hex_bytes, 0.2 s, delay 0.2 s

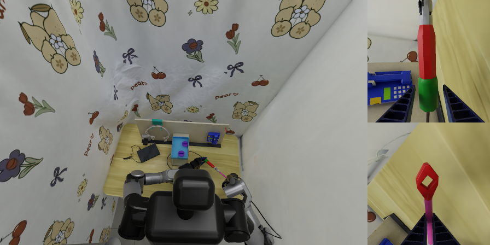R 331 1301 344, 15 91 39, -64 39 -66, 9. L 188 1321 486, 80 35 49, -19 92 -34, 43. Camera 1413, 2 85 52, 100 -2 0

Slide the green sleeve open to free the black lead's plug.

800800800800800800FFF80C7F8804806801816FFF
